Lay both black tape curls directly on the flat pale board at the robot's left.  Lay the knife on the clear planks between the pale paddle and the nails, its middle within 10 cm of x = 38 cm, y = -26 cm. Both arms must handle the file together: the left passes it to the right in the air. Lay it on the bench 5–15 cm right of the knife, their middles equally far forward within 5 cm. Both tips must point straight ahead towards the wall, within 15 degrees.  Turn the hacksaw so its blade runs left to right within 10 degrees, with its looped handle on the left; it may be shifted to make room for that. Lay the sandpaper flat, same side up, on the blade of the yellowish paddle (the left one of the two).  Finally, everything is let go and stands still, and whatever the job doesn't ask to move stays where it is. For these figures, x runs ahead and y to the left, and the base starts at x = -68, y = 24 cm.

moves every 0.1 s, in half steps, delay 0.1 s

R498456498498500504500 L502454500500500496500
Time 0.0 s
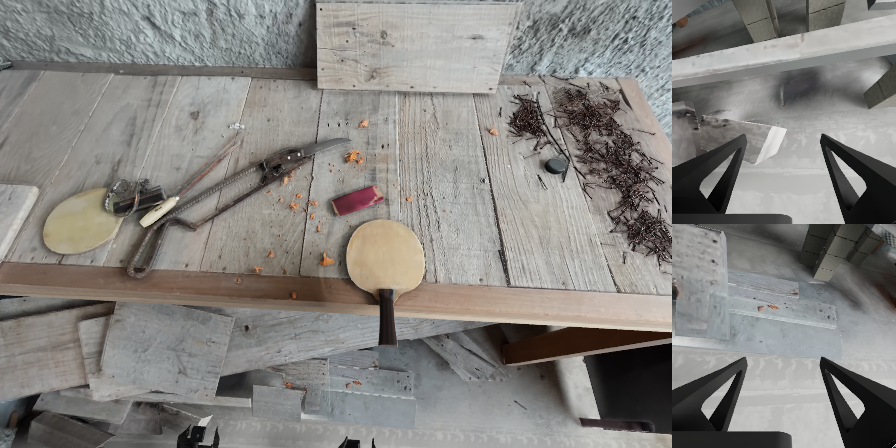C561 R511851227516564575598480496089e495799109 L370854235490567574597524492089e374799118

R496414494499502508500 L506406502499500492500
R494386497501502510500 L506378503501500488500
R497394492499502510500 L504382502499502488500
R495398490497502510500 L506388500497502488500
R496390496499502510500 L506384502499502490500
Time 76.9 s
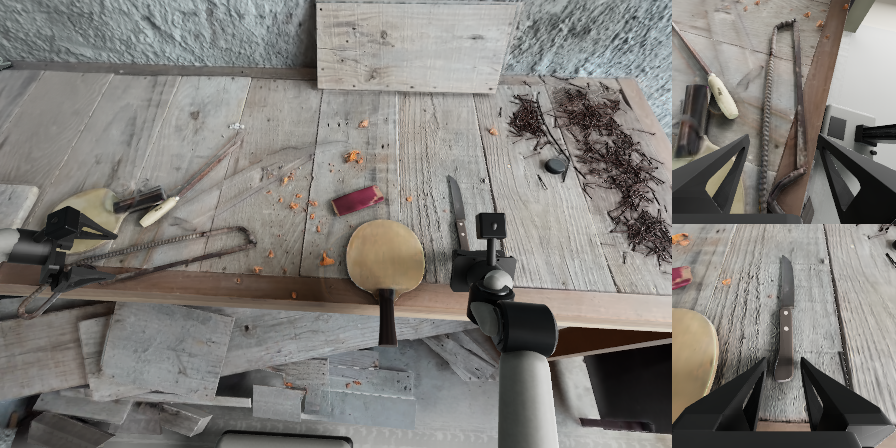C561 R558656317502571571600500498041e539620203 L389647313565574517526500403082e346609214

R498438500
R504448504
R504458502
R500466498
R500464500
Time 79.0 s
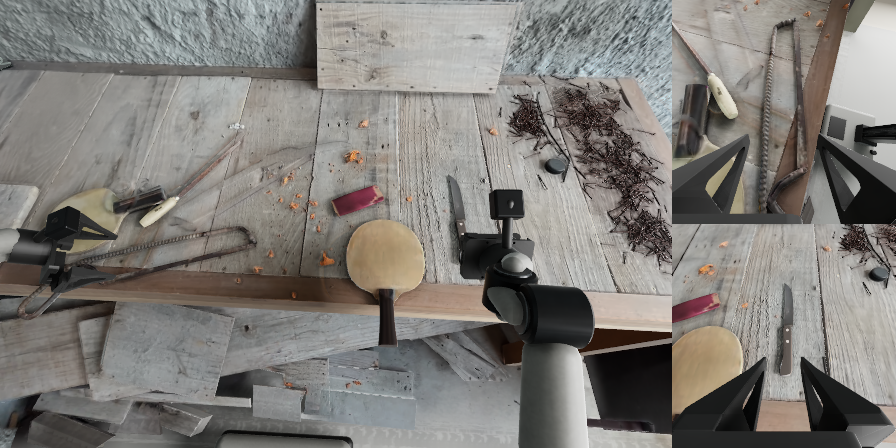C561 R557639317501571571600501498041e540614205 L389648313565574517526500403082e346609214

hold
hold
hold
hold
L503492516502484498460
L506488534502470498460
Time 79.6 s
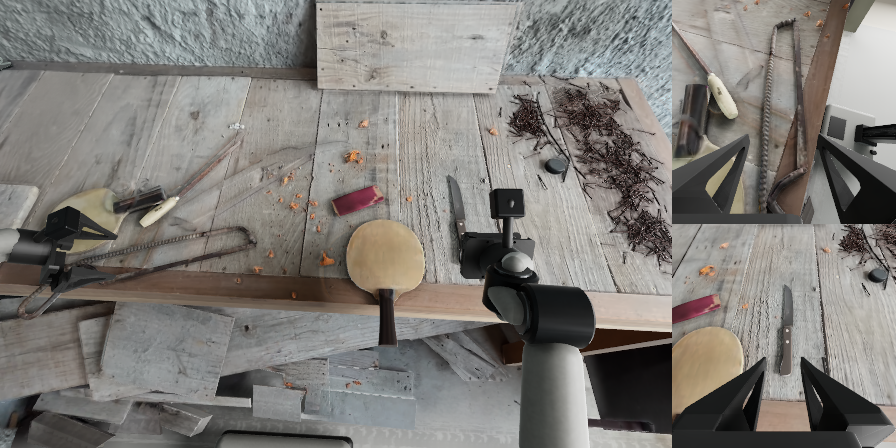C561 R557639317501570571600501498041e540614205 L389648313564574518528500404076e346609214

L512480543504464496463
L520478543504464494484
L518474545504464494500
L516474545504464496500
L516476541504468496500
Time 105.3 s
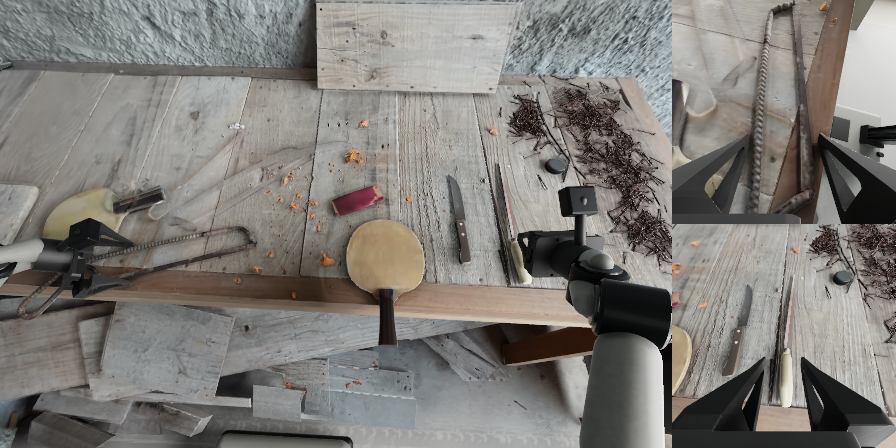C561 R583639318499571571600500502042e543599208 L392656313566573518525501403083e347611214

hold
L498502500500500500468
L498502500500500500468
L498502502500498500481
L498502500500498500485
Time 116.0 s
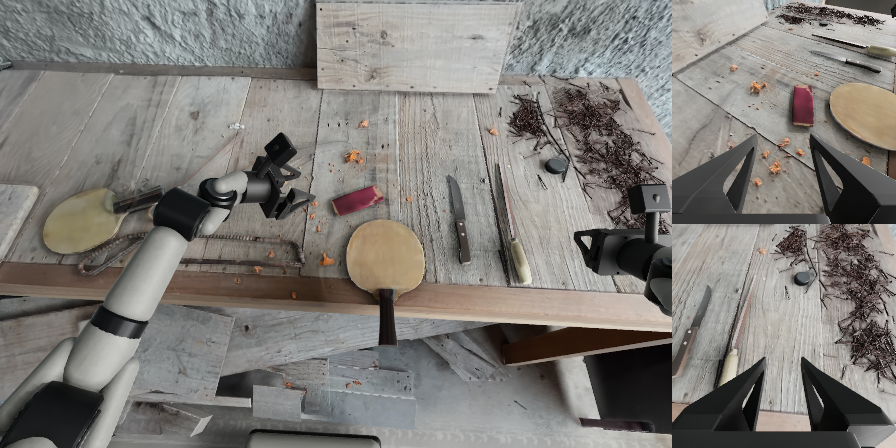C561 R609639318499571571600500502042e569599209 L481640347573556540547500412063e416611244

B502480500
B502480501
B502480500
B503481500
B503481500
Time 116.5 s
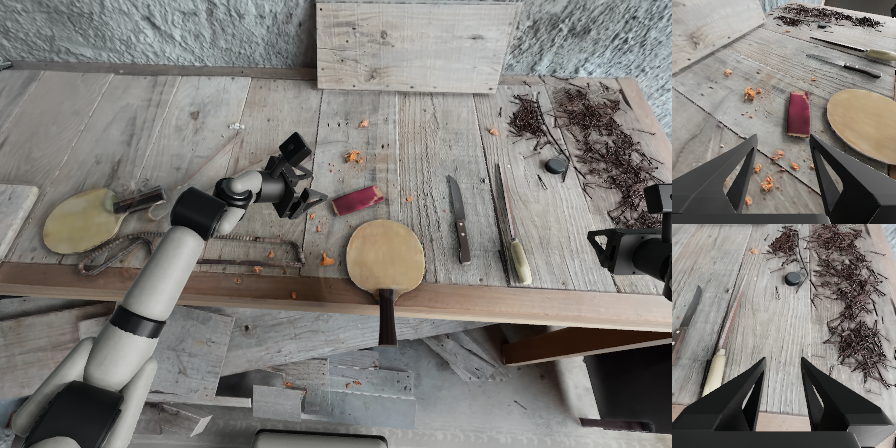C561 R615639318499571571600500502042e575599209 L487640348573556540547500412063e422611244

B503481500
B502481500
B502481501
B502481500
B502480500
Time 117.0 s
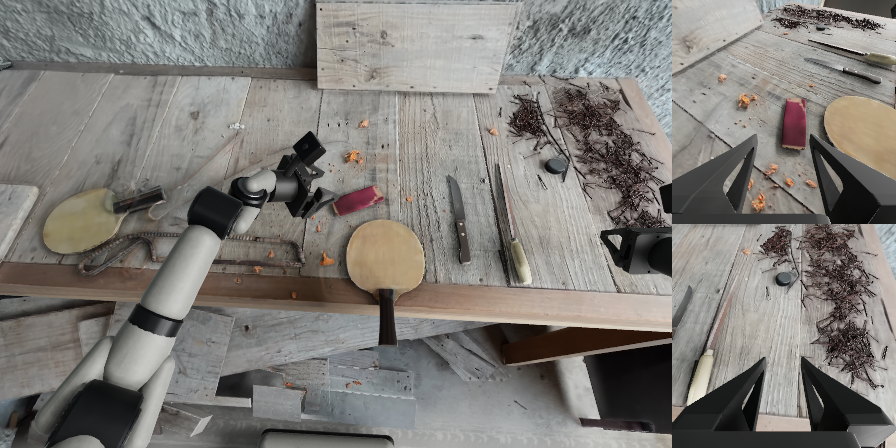C561 R621639319499571571600500502042e580599210 L493640348573556540547500412063e428611245

B502480500
B502480500
B502485500
B502491500
hold
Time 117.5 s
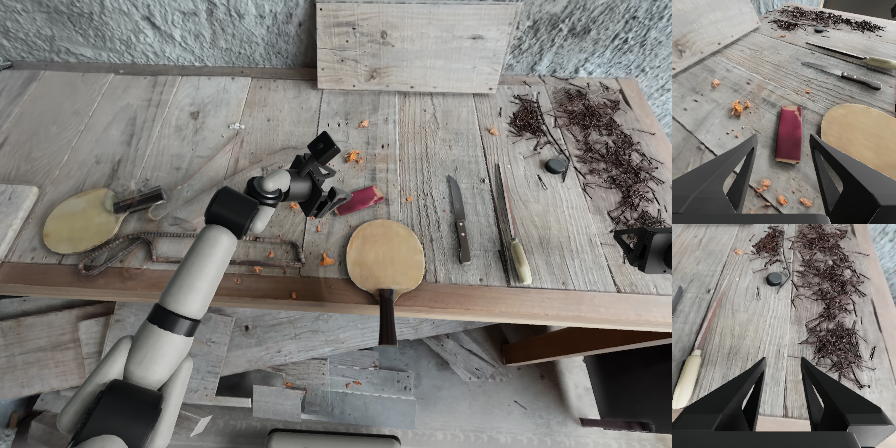C561 R626639319499571571600500502042e586599210 L498640348573556540547500412063e434611245

hold
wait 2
L512526503500502498500
L526552507500504498500
L536570506500506500500
L530564499
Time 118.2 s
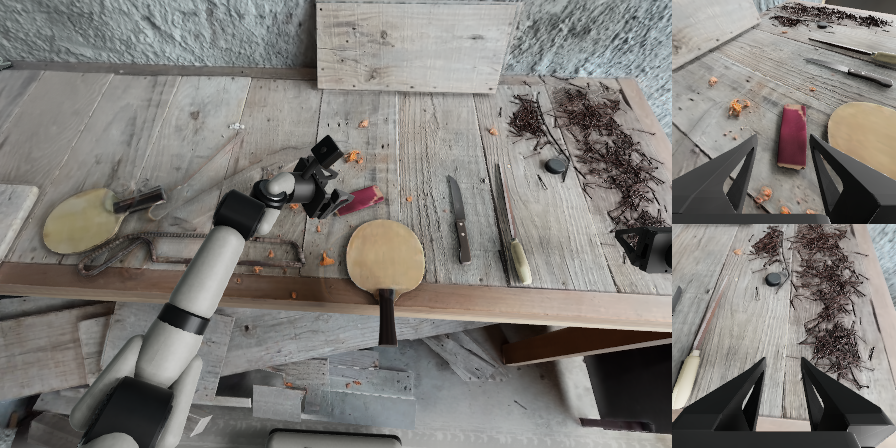C561 R627639319499571571600500502042e587599210 L500646350573556540547501412063e437611245

L520552497
L508536498
L506526496
L504520494
L500520494
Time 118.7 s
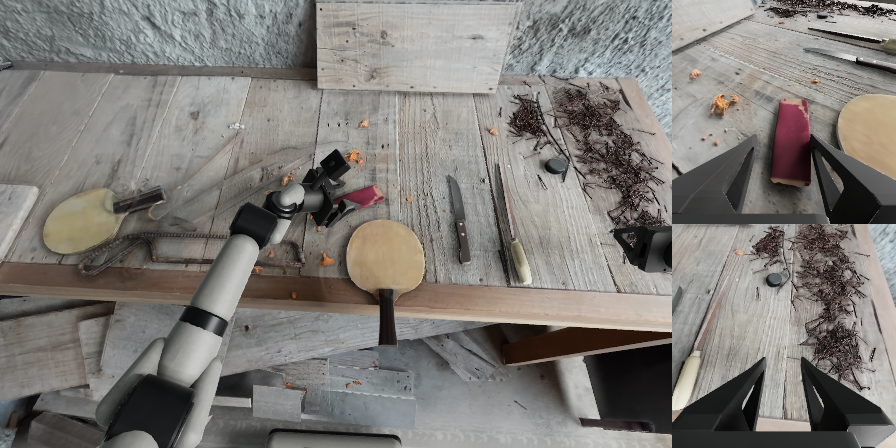C561 R626639320498571571600500502042e586599210 L503654351574554539546502411063e443611246

L498518494496500502467
L498518494496500502467
L494520494498500502479
L494518496498500502492
L494520496
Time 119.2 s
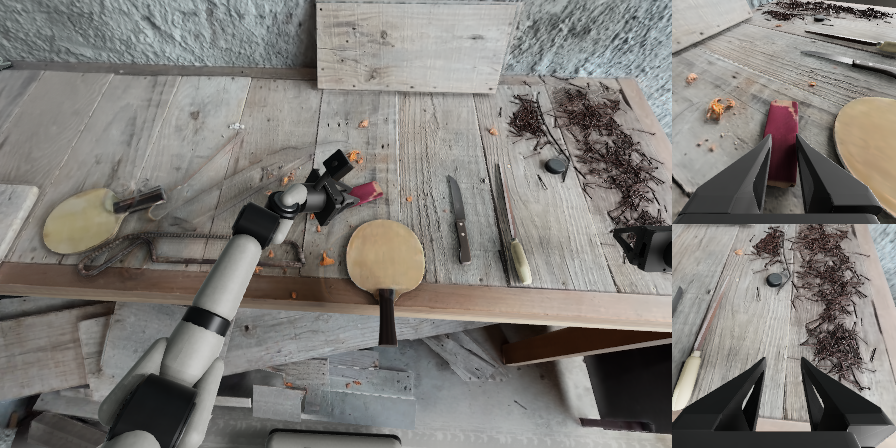C561 R626639320498571571600500502042e586599210 L504653350575553539545502411029e443611246

L494520496
L492520494
L484490491
L480458489
L472432491
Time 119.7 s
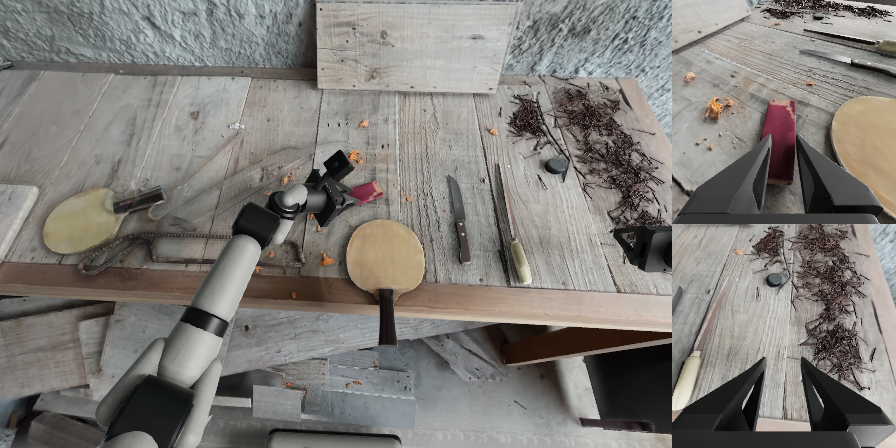C561 R626639320498571571600500502042e586599210 L504652349575555538544501410029e442611246

L472424495
L484450497
L494482498
L500504496
L498508496
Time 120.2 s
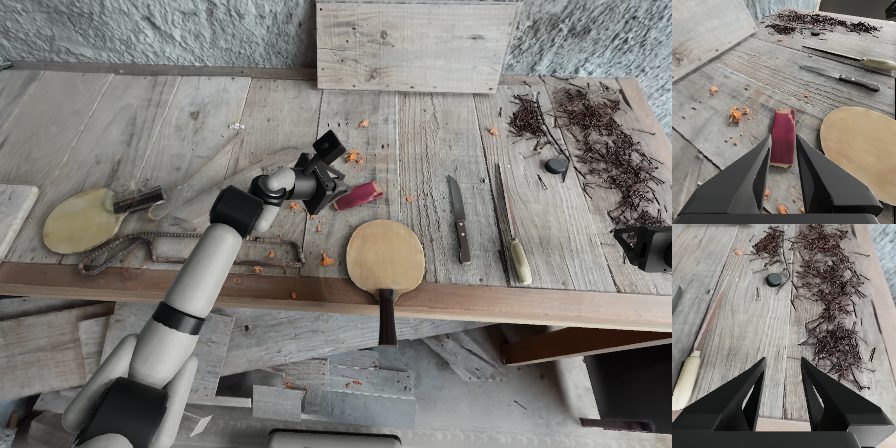C561 R626639319498571571600500502042e587599210 L501640348574554539545502411029e435610245

L498506496
L498504498
hold
hold
hold
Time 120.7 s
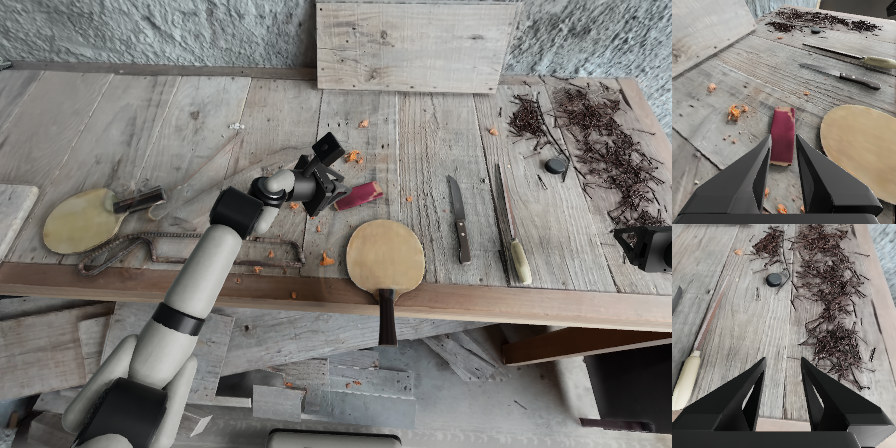C561 R626639320498571571600500502042e587599210 L500641348574555539545501411029e435610245

hold
L502504502500498500540
L504510504500498500540
L504510504500496500536
L506508506500496500516
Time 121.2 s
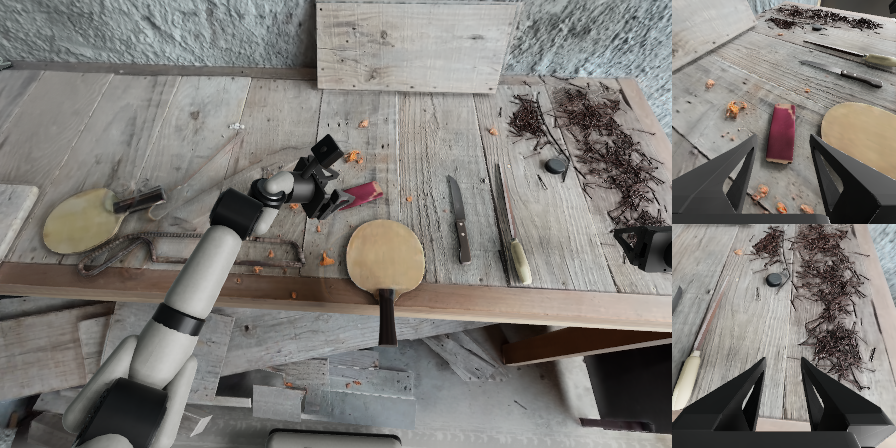C561 R626639319498571571600500502042e587599210 L499643348574556538546500411068e435610245

L510504508502496500506
L508504508
L506504510
L504506510504496500500
L506504510
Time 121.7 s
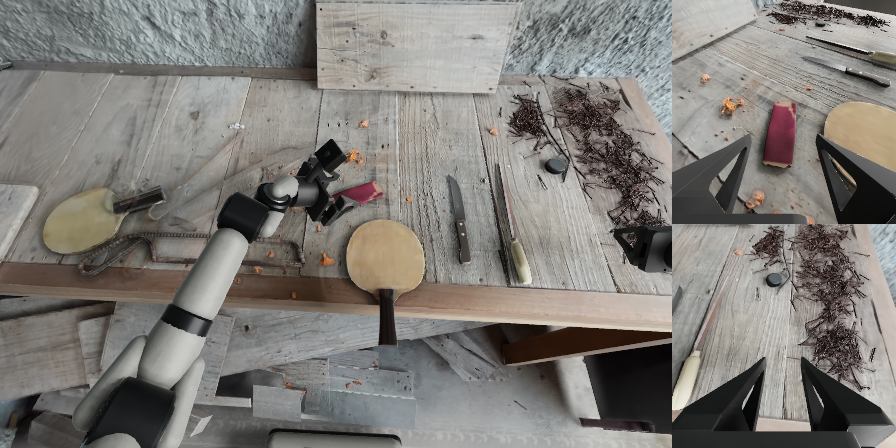C561 R626639320498571571600500502042e587599210 L501646349573556539548499412078e437611245

L506502510504496500500
L506504510
L506502510502496502500
L504504508
L506502510504496500500
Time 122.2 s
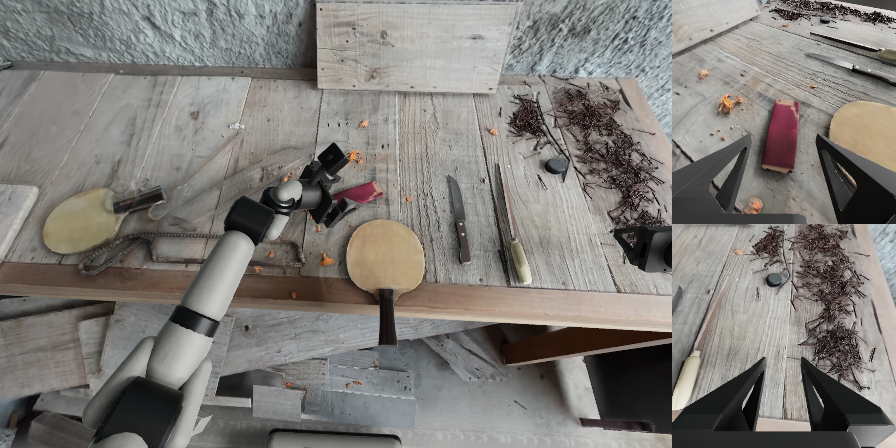C561 R626639320498571571600500502042e587599210 L502649349572556540549499413078e439612245

L504502510504494500500
L504506508
L504508506
L502506508
L502504508
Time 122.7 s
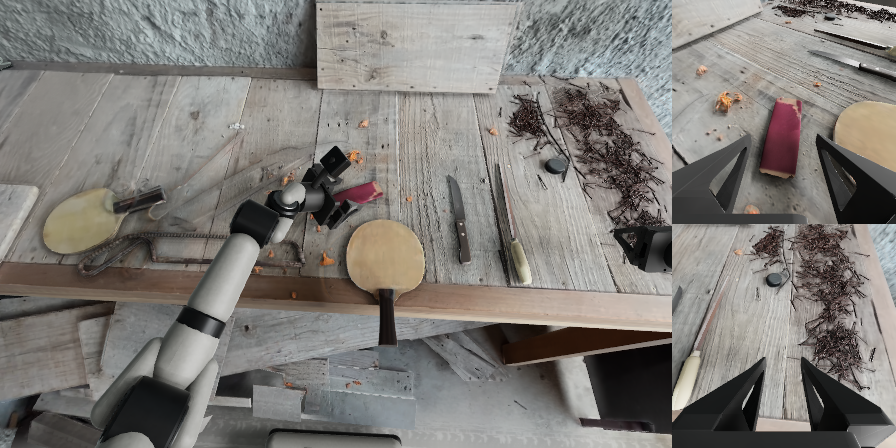C561 R626639320498571571600500502042e587599210 L502652350571556542551499414078e441612245

L504506506
L504504504
L502506504
L502508504
L502506504
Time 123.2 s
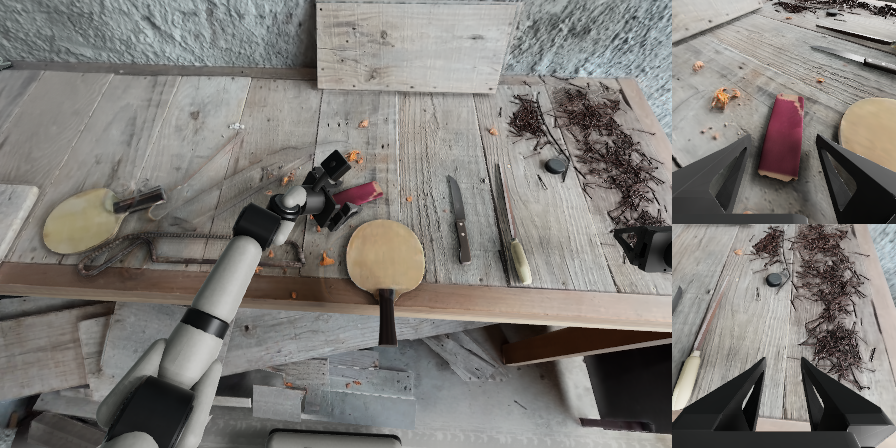C561 R626639320498571571600500502042e587599210 L502655351571556542552499414078e442612245

L502506504
L502508506
L502510504
L500500500500500500500
L500500500
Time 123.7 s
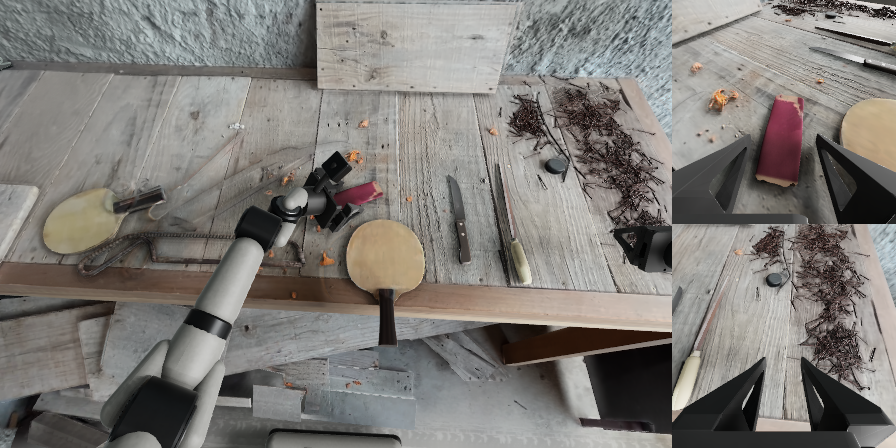C561 R626639320498571571600500502042e586599210 L503655351572554543551500414078e443613245

hold
L500496502
L500496502
L500494502
L500494502502500500460
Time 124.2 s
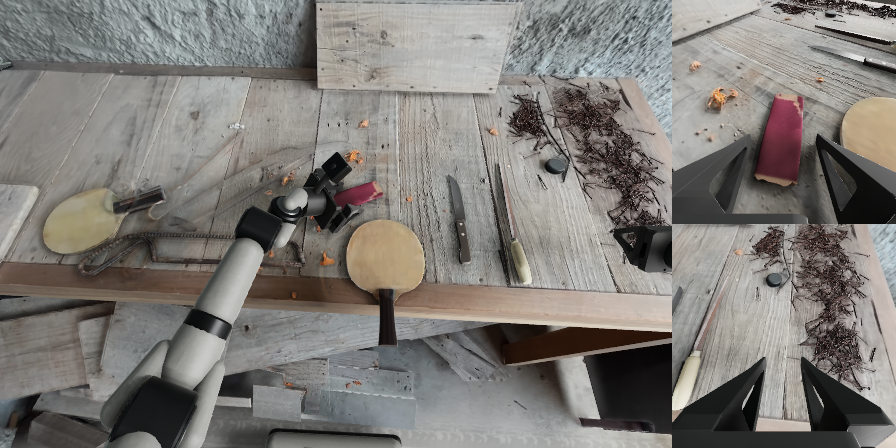C561 R626639320498571571600500502042e586599210 L503656351572555542551499414078e443613245

L500496502502500500460
L500496502500500500465
L500498502500500500486
L500496502500500500487
L498498500500500500487
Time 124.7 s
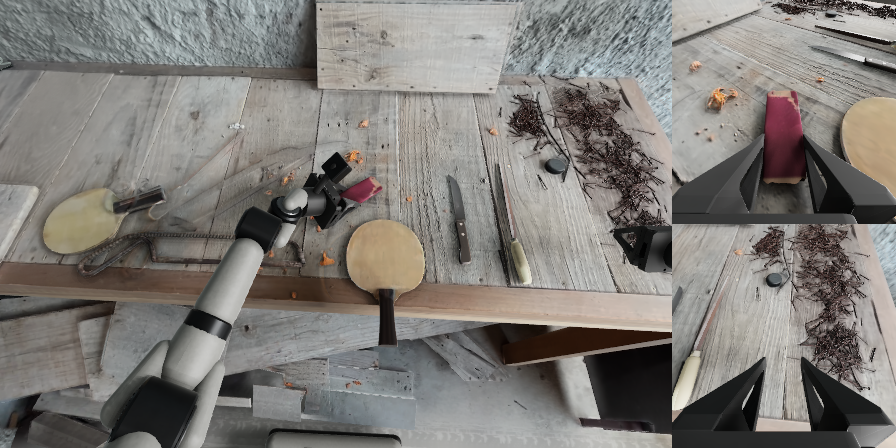C561 R626639320498571571600500502042e586599210 L503656351572554543551499414044e442613245

L498500500500500500487
L494466496
L488434493502500502490
L482416493
L478414495
L486450497
L496480498
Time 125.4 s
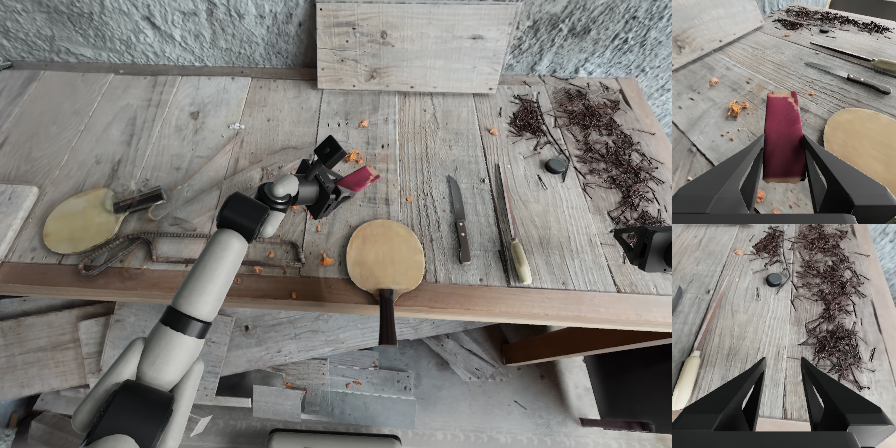C561 R626639320498571571600500502042e587599210 L500642349572555543551500414044e436612245

hold
L500502496
hold
hold
hold
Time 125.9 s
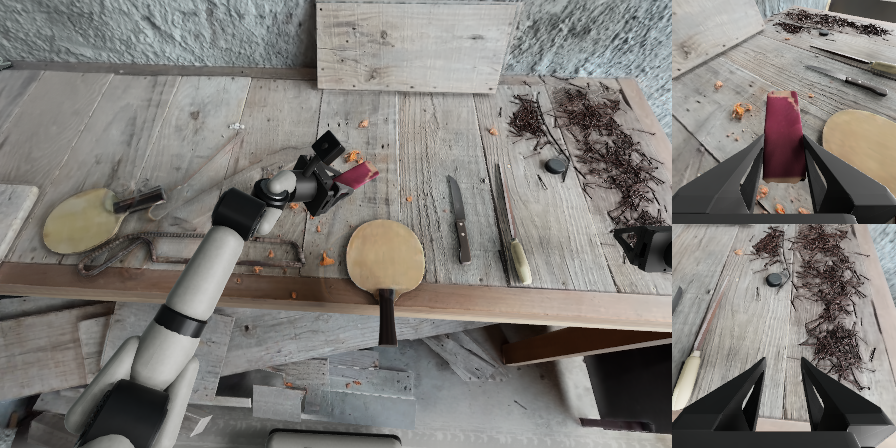C561 R626639320498571571600500502042e587599210 L500640349572555543551501414044e435612244

hold
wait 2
L470500497500490500490
L440500495500482500490
L418504496500480502490
L436508499498486502490
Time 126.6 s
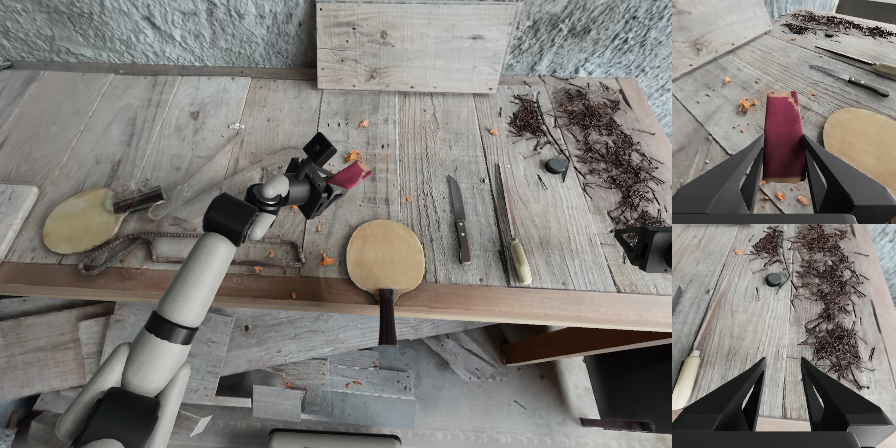C561 R627639319499571571600500502042e587599210 L494640348569554548557501418044e431614242

L442504497500486500490
L436498495500482498490
L424498493500480500490
L438504497500484502490
L444502497500486500490
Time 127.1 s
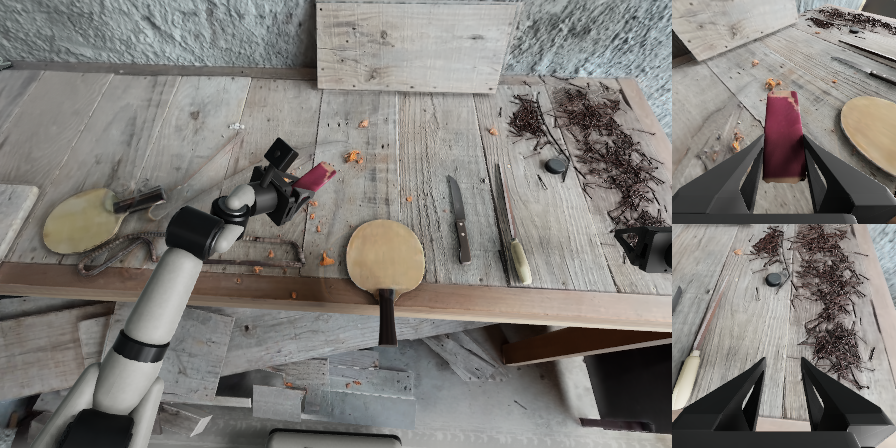C561 R627639319498571571600500502042e587599210 L478640347561555557568501427044e422620237

L438500495500484498490
L420500496500480500490
L442504495500486502490
L446504494500486500490
L438498495500482498490
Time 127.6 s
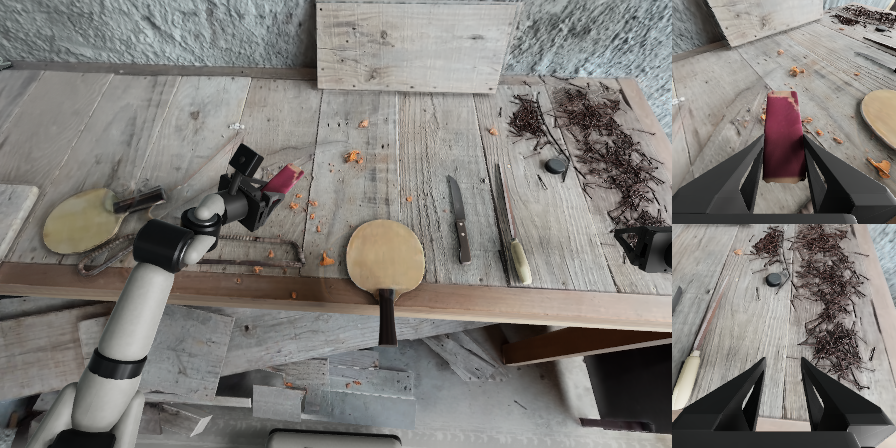C561 R627639319498571571600500502042e587599210 L464641345553555565577501436044e416623232

L420498496500478500490
L444502495500486500490
L448502494500488500490
L436500493500484500490
L420498494500478500490
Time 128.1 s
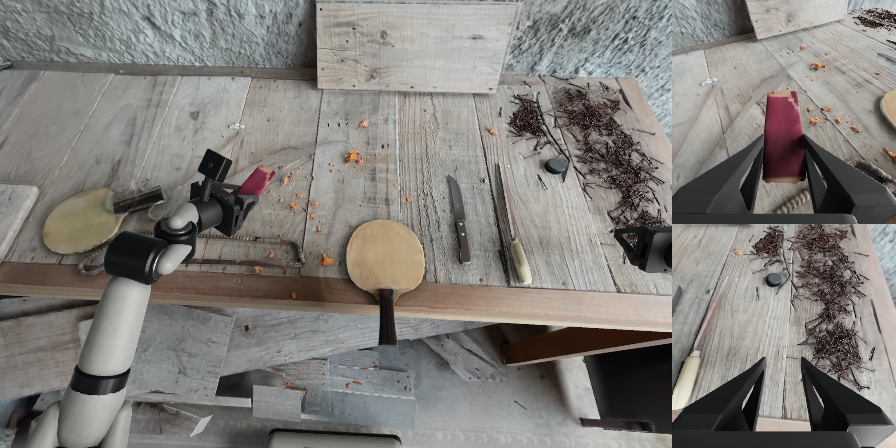C561 R627639319498571571600500502042e587599210 L449641344544554572585500448044e413627228

L446500494500486500490
L450502494498488500490
L438498495500484500490
L418496496502478500490
L446502494500486500490
